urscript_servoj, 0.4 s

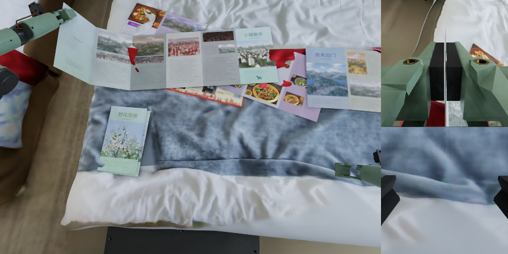R joints 115 -71 -66 -118 26 134 7, 399 -460 82, 25 -1 -97, -2 -100 1, 75. L joints 43 72 -65 -73 -18 54 -59, 806 370 154, 81 -16 -56, 10 -91 41, 1. Camera 302 -70 734, 27 7 -96, 7 -100 -6
servoj([2.0104, -1.2422, -1.1432, -2.0645, 0.4574, 2.3402, 0.1308]) # right
rq_move(0) # right
servoj([0.7584, 1.2481, -1.1307, -1.2780, -0.3084, 0.9427, -1.0225]) # left
rq_move(250) # left

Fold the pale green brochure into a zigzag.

servoj([0.6787, 1.2259, -1.0261, -1.2905, -0.3132, 1.0519, -0.9131]) # left
rq_move(255) # left
